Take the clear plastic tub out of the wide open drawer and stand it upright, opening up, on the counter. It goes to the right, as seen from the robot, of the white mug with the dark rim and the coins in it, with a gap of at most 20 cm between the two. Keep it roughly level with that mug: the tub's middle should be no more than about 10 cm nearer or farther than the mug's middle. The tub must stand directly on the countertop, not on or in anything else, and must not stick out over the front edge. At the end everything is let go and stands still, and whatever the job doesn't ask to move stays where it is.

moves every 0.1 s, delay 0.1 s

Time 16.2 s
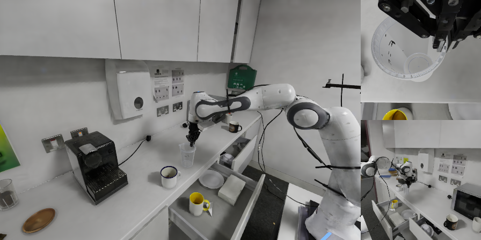C521 R521625451493599492435490425008e626544392

R499510501
R498509501
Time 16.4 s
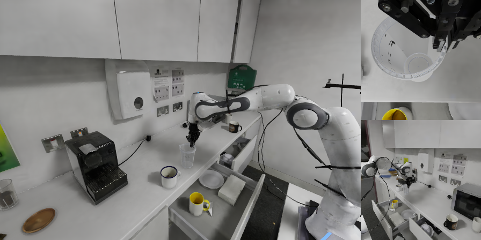C521 R521627451494599492435490425008e626544392

R497510502
R497510502
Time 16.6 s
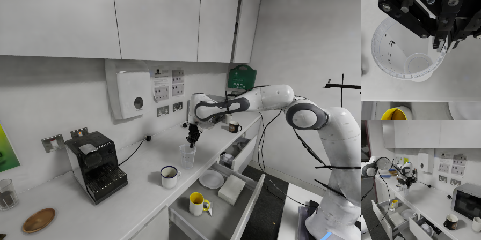C521 R522628451495599491435490425008e626545393

R496510503
R495510503
